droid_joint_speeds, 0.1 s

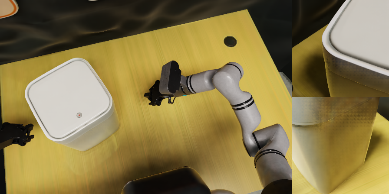R joints 34 106 -82 -88 -118 -86 135, 402 -70 161, 26 62 -74, 92 -39 0, 0. L joints -10 -65 71 89 82 88 -138, 358 313 255, 40 -49 -77, -74 -67 4, 0. Camera 114 11 977, 33 -8 -94, -25 -97 0

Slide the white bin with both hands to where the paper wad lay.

[0.15, 0.08, 0.00, 0.29, 0.02, 0.14, -0.13, 1.00, 0.10, -0.16, 0.01, -0.02, 0.03, -0.09, 0.26, 1.00]
